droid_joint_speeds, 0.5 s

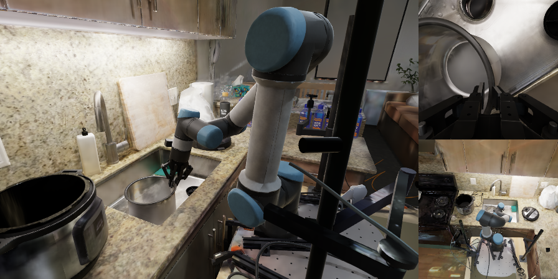R joints -208 -95 141 -142 -76 18, 406 2 166, 20 17 -97, -68 -69 -26, 10. Camera -6 681 661, 33 -87 -37, -93 -36 0

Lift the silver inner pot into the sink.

[0.00, 0.04, 0.01, -0.06, 0.00, 0.00, 1.00]
